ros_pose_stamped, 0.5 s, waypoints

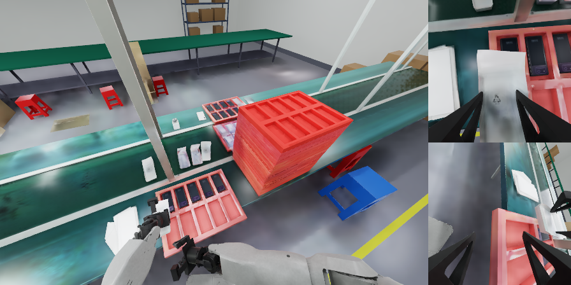R 248 226 44, 14 79 -60, 75 31 59, 86. L 391 332 91, 49 17 -85, 32 -95 -1, 59. Base. Camera 158 59 883, 69 0 -72, 0 -100 0
right_pose: {position: {x: 0.2483, y: 0.2262, z: 0.0443}, orientation: {x: -0.397, y: -0.800, z: -0.431, w: 0.128}}
right_gripper: {position: 0.0858}
left_pose: {position: {x: 0.3913, y: 0.3319, z: 0.0910}, orientation: {x: -0.951, y: -0.153, z: -0.266, w: 0.047}}
left_gripper: {position: 0.0595}
base: {forward: 0.0000, left: 0.0000, turn_left: 0.000}

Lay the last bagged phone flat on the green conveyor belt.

right_pose: {position: {x: 0.2970, y: 0.2296, z: 0.0913}, orientation: {x: -0.446, y: -0.806, z: -0.361, w: 0.147}}
right_gripper: {position: 0.0863}
left_pose: {position: {x: 0.4975, y: 0.4416, z: 0.0812}, orientation: {x: -0.937, y: -0.191, z: -0.288, w: 0.060}}
left_gripper: {position: 0.0183}
